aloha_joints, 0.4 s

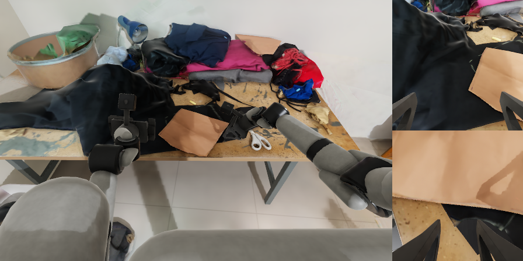R joints -24 19 -28 -77 -9 29 -53, 609 -69 56, 24 55 -80, 91 -41 0, 38. L joints 23 21 10 -142 13 48 -3, 536 249 191, 92 -2 -40, -5 -100 -6, 89. Torso joints 704. Base. Camera 67 59 633, 69 0 -72, 0 -100 0
[0.406, 0.363, 0.177, -2.486, 0.233, 0.840, -0.047, 0.99, -0.420, 0.329, -0.483, -1.341, -0.164, 0.512, -0.925, 0.42, 0.704, 0.000, 0.000, 0.000]

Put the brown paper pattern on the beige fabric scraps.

[0.406, 0.363, 0.177, -2.486, 0.233, 0.840, -0.047, 0.99, -0.420, 0.329, -0.482, -1.341, -0.163, 0.512, -0.925, 0.42, 0.704, 0.018, 0.007, -0.001]
